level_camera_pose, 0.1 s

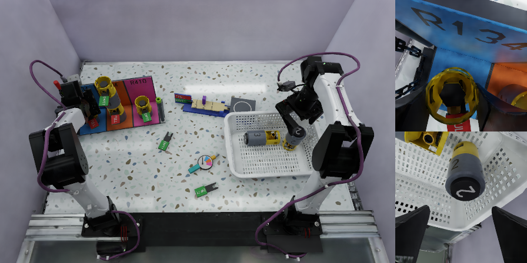R 363 810 477, -3 100 1, 86 1 50, 84. L -439 888 587, -32 69 65, 90 1 43, 56. Camera 967, 0 87 49, 100 0 0
R591703369497600501586501550084 L390722397468569565590501543056

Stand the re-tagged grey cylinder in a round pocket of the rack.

R592703370500600501586500552085 L390722397468569565590501543042
